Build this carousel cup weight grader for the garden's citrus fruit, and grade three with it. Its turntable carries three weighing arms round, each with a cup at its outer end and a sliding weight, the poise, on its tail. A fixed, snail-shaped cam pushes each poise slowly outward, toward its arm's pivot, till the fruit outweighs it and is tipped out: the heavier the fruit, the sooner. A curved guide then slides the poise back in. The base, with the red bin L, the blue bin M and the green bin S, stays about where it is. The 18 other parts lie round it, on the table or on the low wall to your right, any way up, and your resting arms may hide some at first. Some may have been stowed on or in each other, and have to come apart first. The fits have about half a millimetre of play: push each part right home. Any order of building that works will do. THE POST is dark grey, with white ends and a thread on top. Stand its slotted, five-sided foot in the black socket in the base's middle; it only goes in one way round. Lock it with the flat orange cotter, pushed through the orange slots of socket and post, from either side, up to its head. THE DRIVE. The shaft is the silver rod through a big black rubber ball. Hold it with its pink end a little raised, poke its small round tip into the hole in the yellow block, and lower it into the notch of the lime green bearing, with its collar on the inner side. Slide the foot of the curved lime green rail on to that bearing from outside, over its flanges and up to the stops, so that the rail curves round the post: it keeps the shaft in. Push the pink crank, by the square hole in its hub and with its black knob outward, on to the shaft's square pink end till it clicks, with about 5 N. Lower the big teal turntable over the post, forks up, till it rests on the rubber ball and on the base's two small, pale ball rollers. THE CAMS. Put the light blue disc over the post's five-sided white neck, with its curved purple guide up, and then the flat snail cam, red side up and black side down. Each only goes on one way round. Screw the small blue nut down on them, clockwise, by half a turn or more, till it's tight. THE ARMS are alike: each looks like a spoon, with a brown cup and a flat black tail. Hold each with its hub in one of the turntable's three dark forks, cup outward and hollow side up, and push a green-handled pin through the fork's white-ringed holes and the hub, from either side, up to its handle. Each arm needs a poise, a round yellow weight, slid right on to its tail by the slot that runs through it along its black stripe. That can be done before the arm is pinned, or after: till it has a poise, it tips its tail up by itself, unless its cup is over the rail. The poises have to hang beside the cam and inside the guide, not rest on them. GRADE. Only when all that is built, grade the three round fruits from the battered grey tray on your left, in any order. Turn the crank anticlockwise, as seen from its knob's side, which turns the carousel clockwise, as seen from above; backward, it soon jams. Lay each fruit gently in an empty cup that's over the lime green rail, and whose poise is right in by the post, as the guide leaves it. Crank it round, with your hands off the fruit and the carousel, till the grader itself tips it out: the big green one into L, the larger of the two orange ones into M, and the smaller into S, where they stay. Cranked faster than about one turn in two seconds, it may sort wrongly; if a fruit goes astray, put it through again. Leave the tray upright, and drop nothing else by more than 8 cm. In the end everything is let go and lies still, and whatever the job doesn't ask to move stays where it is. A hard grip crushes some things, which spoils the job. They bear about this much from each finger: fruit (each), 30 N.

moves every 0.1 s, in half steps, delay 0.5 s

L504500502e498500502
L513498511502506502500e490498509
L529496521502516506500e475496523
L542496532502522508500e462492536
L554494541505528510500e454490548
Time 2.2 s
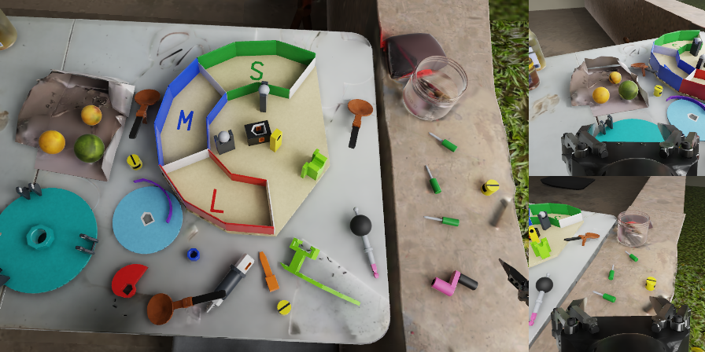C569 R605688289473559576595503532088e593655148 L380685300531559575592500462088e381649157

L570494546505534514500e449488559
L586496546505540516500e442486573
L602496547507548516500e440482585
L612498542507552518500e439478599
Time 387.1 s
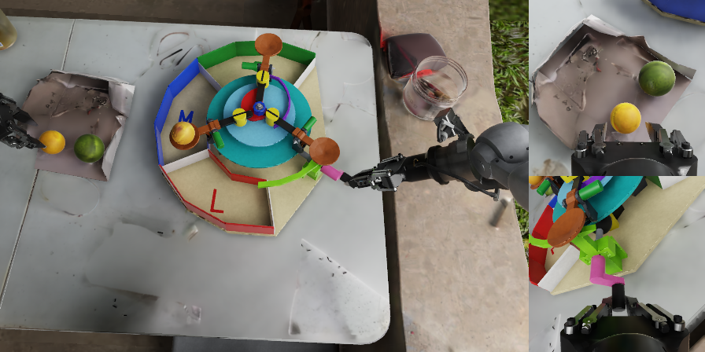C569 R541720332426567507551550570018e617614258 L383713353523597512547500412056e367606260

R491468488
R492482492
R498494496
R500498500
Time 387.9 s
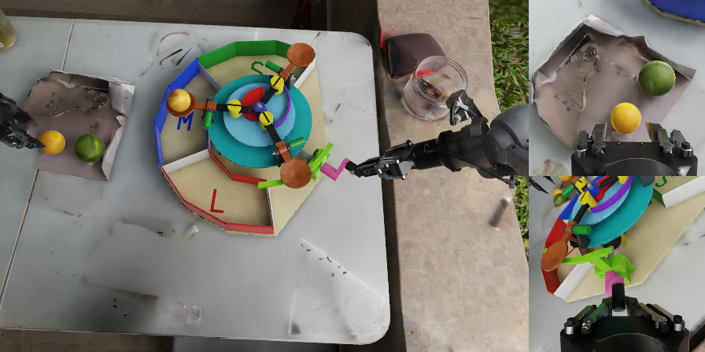C569 R542708332426567507551550570018e618610253 L383713353523597512547500412056e367606260

L504520500
L506522502
L506526500
L504514502
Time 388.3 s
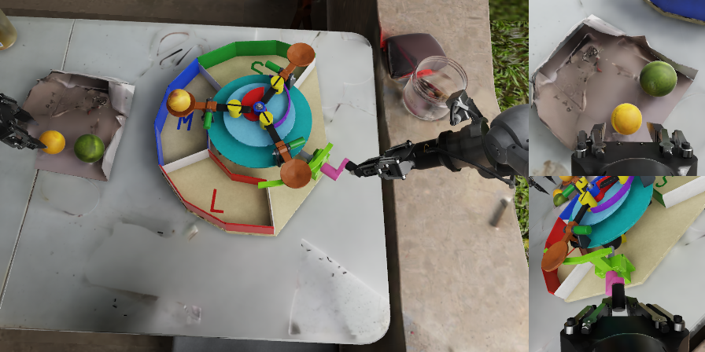C569 R542708332426567507551550570018e618610253 L383714354523597512547500412062e367607261

L504510502
L504510502
L504512500
L504512502
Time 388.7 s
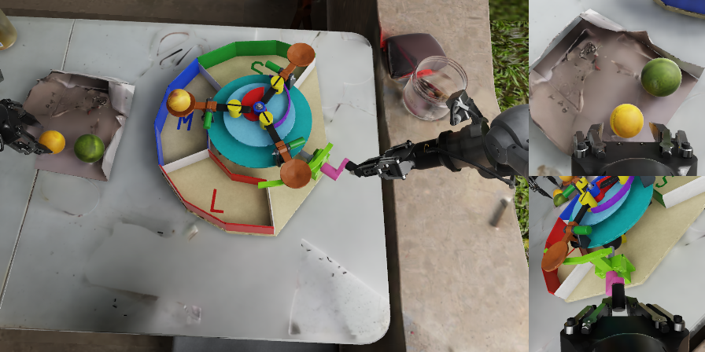C569 R542708332426567507551550570018e618610253 L384719354523596512547500412066e368608262

L504512502
L502510502
L502508502
L502504502
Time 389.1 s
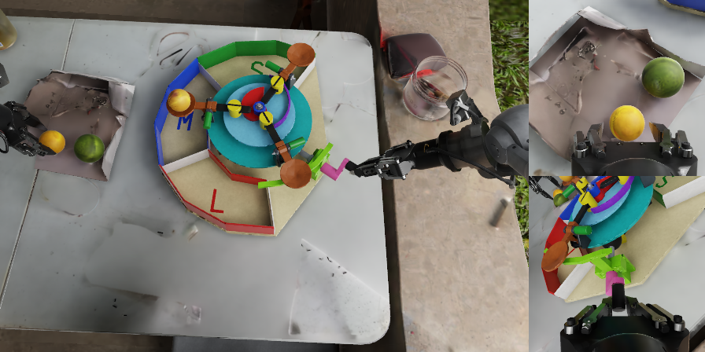C569 R542708332426567507551550570018e618610253 L385721354523597512547500412066e368609263

hold
hold
hold
L500500500500500500494
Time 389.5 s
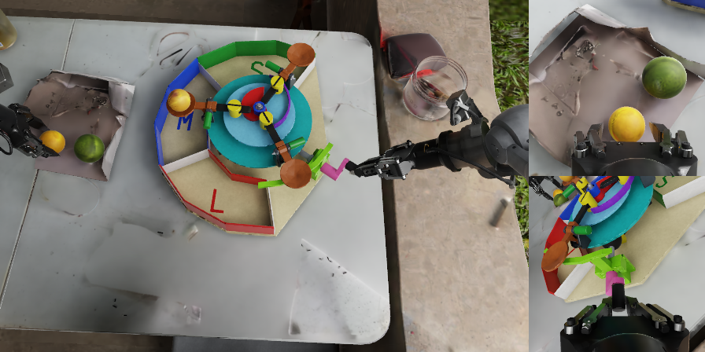C569 R542708332426567507551550570018e618610253 L385724355523597512547500412066e368610264

L500502500500500500494
L500502500500500500488
L500500500500500500488
L500500500500500500488
L500500500500500500488
L500500500500500500491
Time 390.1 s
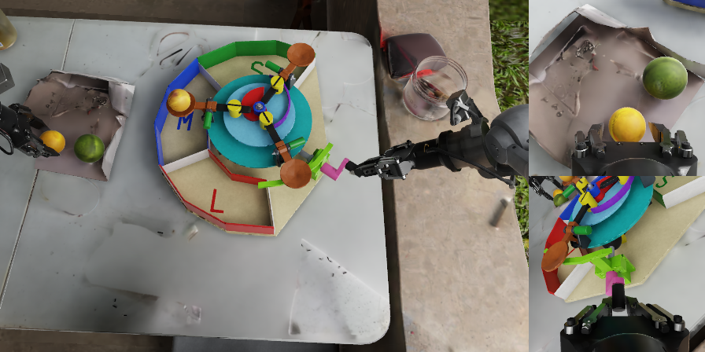C569 R542708332426567507551550570018e618610253 L385724355523596512547500412063e368610264

L500500500500500500494
L500500500500500500494
L500500500500500500504
hold
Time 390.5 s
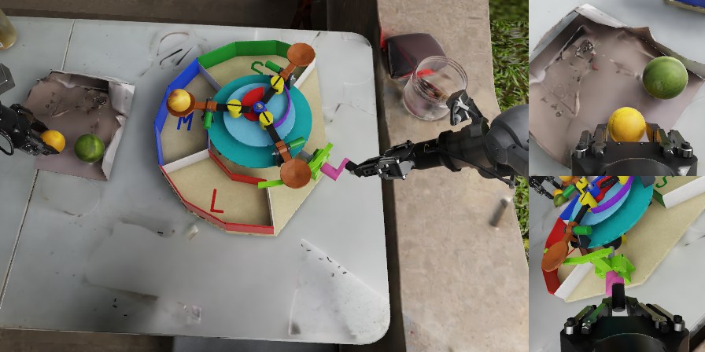C569 R542708332426567507551550570018e618610253 L385724355523597512547500412051e368610265

hold
hold
L500470500
L500440500
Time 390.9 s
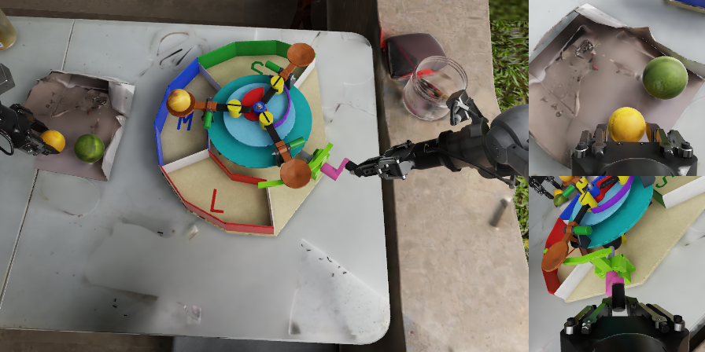C569 R542708332426567507551550570018e618610253 L385724355523597512547500412050e368610264

L498422504
L496426500
L496428500
L498428500
L498456500
L496484502
L496502496
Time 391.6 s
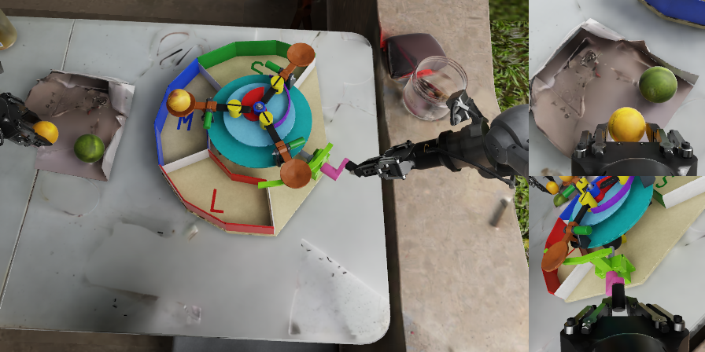C569 R542708332426567507551550570018e618610253 L386713355523596512547499412050e368606262

L496502498
L496502498
L498502498
hold
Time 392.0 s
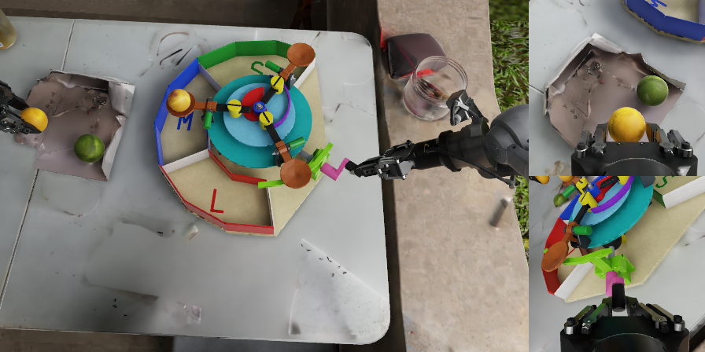C569 R542708332426567507551550570018e618610253 L386701355524596513547500412050e368602259

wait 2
L544496502502508494500e502500504
L658482506507528478500e507500514
L791456493510550458500e516502531
L711466485505538472500e513502523
L731452452506542468500e515504525
L793426411506554452500e516506531
L716442421504542468500e515502525
L654450420503532476500e511504519
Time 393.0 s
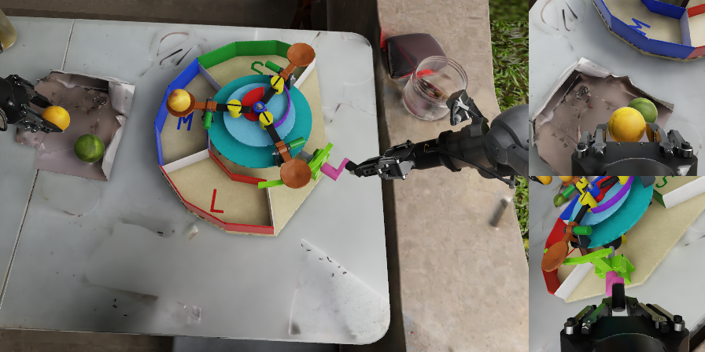C569 R542708332426567507551550570018e618610253 L398700356530594513541499409050e369602260

L624456432501524478500e507508514
L581472450499518486500e507504512
L519494489
hold
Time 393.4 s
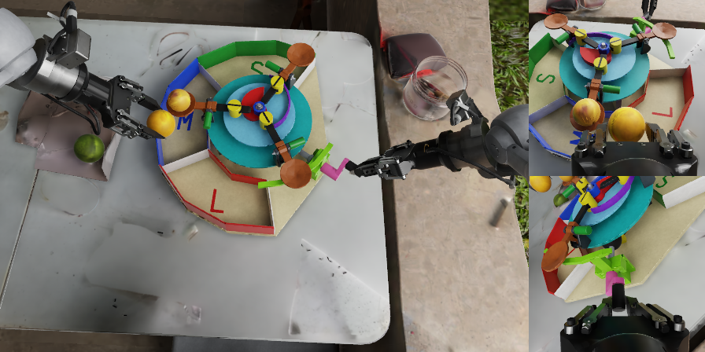C569 R542708332426567507551550570018e618610253 L457687344560580500503498400050e372603266

hold
hold
L522506499500504496500e509502512
L579520490499512486500e532510546
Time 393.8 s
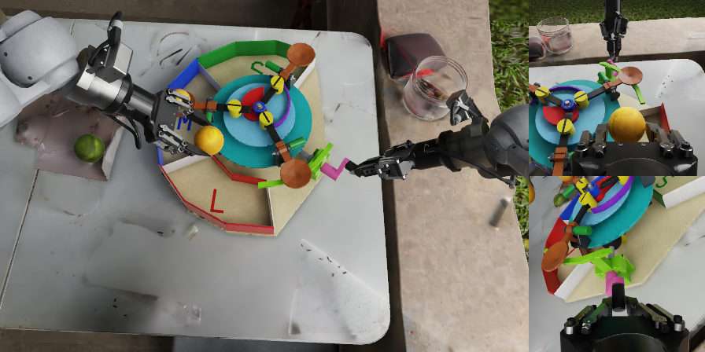C569 R542708332426567507551550570018e618610253 L477680334568572492489499401050e374604269

L641536475497522474500e562524581
L677542455494526466500e579540598
L667538448490522467500e578550588
L614524460491514478500e555542559
L549508484497504490500e523520523
L510498501
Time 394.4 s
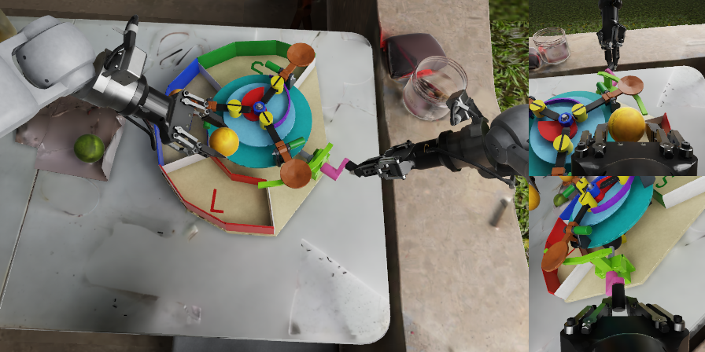C569 R542708332426567507551550570018e618610253 L488683333574567488483500401050e378605275

L502496502
L502496502
L502496502
L502496500
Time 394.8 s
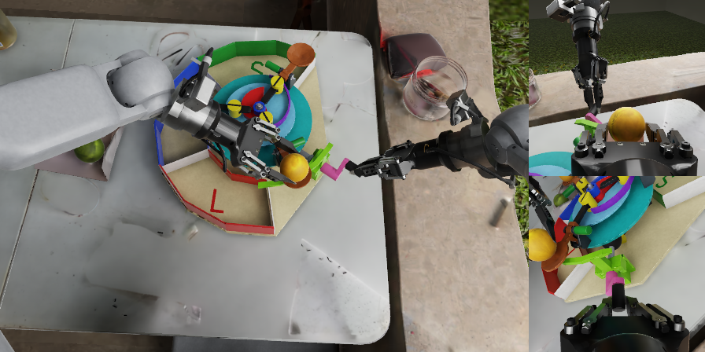C569 R542708332426567507551550570018e618610253 L515689324582551474471499404050e391612289

L502496500
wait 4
L500504500
L500508500500502498500
L498512500
L498514500
L500512498
L500514498
L498514500
